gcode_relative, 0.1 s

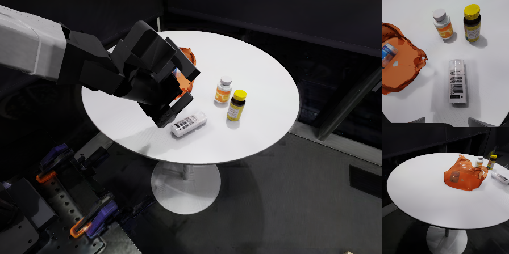R 387 -105 124, 72 1 -70, -24 -93 -27, 66. Camera 133 -361 472, 55 36 -75, 60 -80 5

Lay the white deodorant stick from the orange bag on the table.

G4 P0
